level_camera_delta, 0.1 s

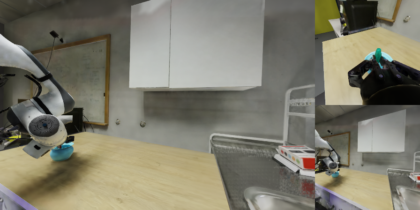R -529 232 603, -51 44 74, 83 2 56, 19. Camera 325, 0 1 100, 100 -3 0

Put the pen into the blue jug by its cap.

R507503508503500500516
